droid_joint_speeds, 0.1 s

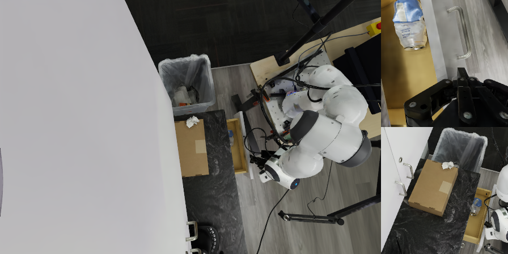R joints 20 41 19 -136 -80 140 53, 310 205 134, 21 -42 -88, -83 40 -38, 0. Camera 647 -19 1367, -3 -8 -100, -94 35 0

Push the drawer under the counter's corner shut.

[0.20, 0.07, -0.19, 0.07, -0.45, -0.14, 0.99, 1.00]
